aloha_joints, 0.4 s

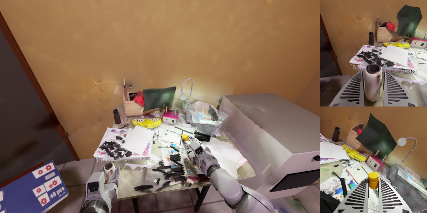R joints -69 -39 -24 -125 1 -23 -13, 555 -110 100, 92 27 -29, 38 -80 47, 26. L joints 111 6 7 -142 -5 14 20, 374 256 79, 89 18 -42, 20 -98 0, 59. Base. Camera 49 31 648, 83 1 -55, 3 -100 2
[1.938, 0.097, 0.120, -2.471, -0.093, 0.241, 0.357, 0.49, -1.207, -0.682, -0.419, -2.187, 0.023, -0.408, -0.230, 0.22, 0.000, 0.000, 0.000]

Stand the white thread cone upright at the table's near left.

[1.941, 0.097, 0.119, -2.506, -0.093, 0.266, 0.357, 0.50, -1.207, -0.682, -0.420, -2.187, 0.022, -0.408, -0.230, 0.00, 0.000, 0.000, 0.000]
